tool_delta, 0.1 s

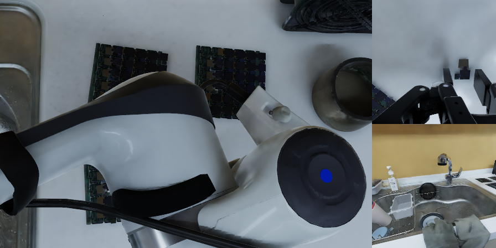R 137 677 44, 0 100 0, 76 -1 -65, 29. Camera 699, 12 97 23, 99 -12 0

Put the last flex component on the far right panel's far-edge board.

R503502506500500500500
